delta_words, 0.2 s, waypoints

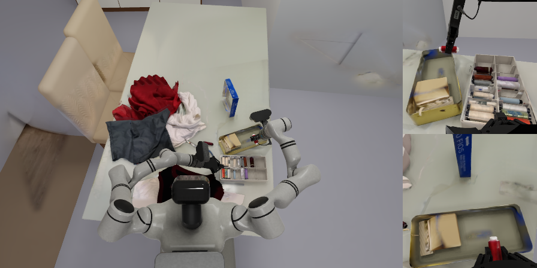R 284 1135 582, -9 95 31, 96 0 27, 20. L 102 1175 443, 79 61 9, 11 0 -99, 0. Camera 1221, 0 88 47, 100 0 0

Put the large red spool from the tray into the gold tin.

R right 16 down 1 away 30 tipaway 1 ccw 2 tipleft 1 close 20 L left 2 down 3 near 1 tipleft 1
